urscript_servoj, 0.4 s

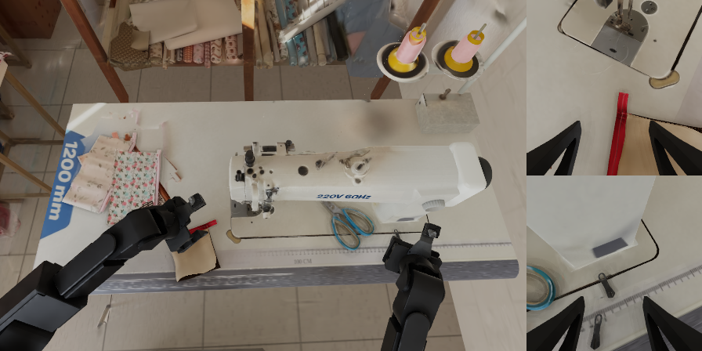R joints -19 44 -15 -87 -35 -5 73, 580 -574 40, 64 -25 -72, -36 -93 0, 58. L joints 59 -10 -55 81 54 -5 -74, 640 -65 45, 30 -50 -81, -86 -51 -1, 67. Torso joints 160. Base. Camera 424 -201 827, 40 -3 -92, -2 -100 3
servoj([-0.3383, 0.7701, -0.2695, -1.5123, -0.6049, -0.0929, 1.2810]) # right
rq_move(107) # right
servoj([1.0269, -0.1815, -0.9606, 1.4107, 0.9465, -0.0907, -1.2861]) # left
rq_move(85) # left
set_torso([0.160])
set_base([0.000, 0.000, 0.0000])

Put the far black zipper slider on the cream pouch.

rq_move(106) # right
servoj([1.0269, -0.1830, -0.9652, 1.4047, 0.9465, -0.0904, -1.2840]) # left
rq_move(82) # left
set_base([0.000, 0.000, 0.0003])
